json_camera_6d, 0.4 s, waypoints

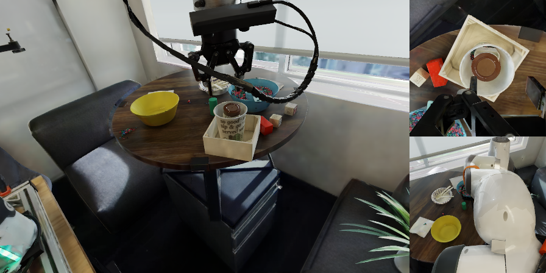R 46 -112 490, 14 79 60, -98 19 -3, 62. Camera 393, -12 -79 -61
{"arm": {"position": [0.046, -0.112, 0.490], "rotation": [0.138, 0.586, -0.799, -0.981, 0.194, -0.027], "gripper": 0.062}}

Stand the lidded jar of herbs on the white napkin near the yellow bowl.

{"arm": {"position": [0.061, -0.110, 0.489], "rotation": [0.189, 0.584, -0.790, -0.975, 0.207, -0.080], "gripper": 0.062}}
